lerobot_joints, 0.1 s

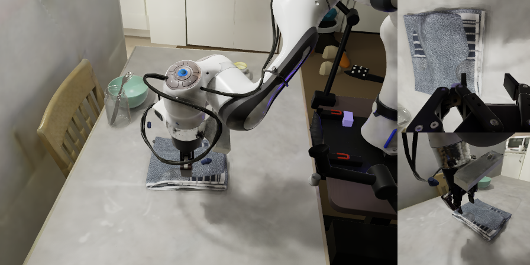R joints 28 36 3 -92 -18 120 35, 596 295 130, 2 -25 -97, -8 96 -26, 60. Camera 482 1018 862, 9 -75 -65, -99 -12 0
{"j1.pos": 28.3, "j2.pos": 36.1, "j3.pos": 2.9, "j4.pos": -91.7, "j5.pos": -17.9, "j6.pos": 120.3, "j7.pos": 35.2, "grip.pos": 68}

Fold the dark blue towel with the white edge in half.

{"j1.pos": 28.3, "j2.pos": 34.9, "j3.pos": 3.1, "j4.pos": -91.7, "j5.pos": -17.7, "j6.pos": 118.7, "j7.pos": 35.0, "grip.pos": 68}
